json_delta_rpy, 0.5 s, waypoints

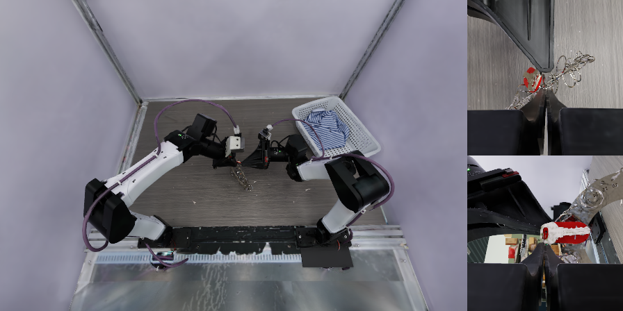R 238 -11 187, 4 100 1, 2 1 -100, 2. L 232 27 190, -2 -81 -59, -100 2 0, 2. Camera -113 15 856, 49 2 -87, 0 -100 -3

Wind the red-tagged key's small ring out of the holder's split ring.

{"right": {"position": {"x": -12.9, "y": -1.3, "z": -3.0}, "rotation": {"roll": -0.8, "pitch": 2.0, "yaw": 5.9}, "grip": 0.00}, "left": {"position": {"x": -11.9, "y": 1.7, "z": -1.2}, "rotation": {"roll": -0.5, "pitch": 0.6, "yaw": -8.6}, "grip": 0.00}}
